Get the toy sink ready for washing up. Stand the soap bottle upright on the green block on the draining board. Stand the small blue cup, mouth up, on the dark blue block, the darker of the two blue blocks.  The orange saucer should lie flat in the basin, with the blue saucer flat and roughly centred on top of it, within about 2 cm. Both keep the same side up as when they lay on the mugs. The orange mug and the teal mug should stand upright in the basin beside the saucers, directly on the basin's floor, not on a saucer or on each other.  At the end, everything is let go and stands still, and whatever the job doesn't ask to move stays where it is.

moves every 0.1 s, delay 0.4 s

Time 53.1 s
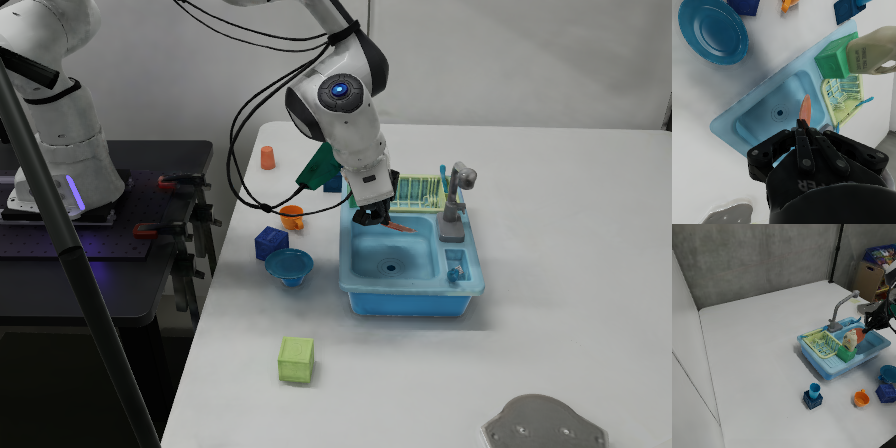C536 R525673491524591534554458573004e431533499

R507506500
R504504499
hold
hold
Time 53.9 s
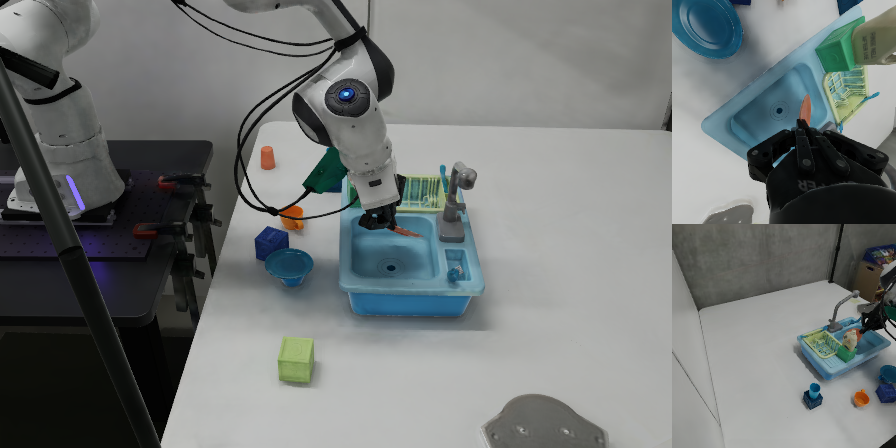C536 R529676491525591533555459573004e434536499

R498498502
R498498502
R498498502
R498498502
R498498502
R498498502
R498498501
R497498501
R497498501
R497499501
R497499501
R498500501
R498500500
hold
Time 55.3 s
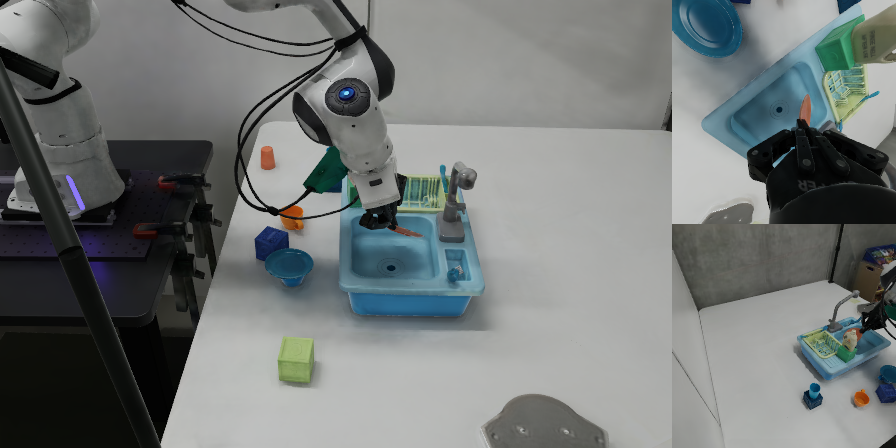C536 R529675491525591532555459573004e434536499

hold
R505508504
R509516509
R512522511
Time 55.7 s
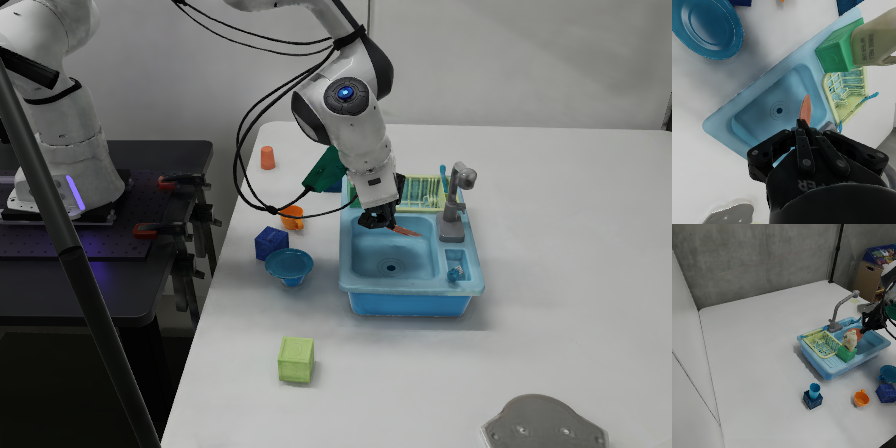C536 R528675491525591533555459573004e433536499

R514529511
R514532505
R515533500
R514531495
R513528493
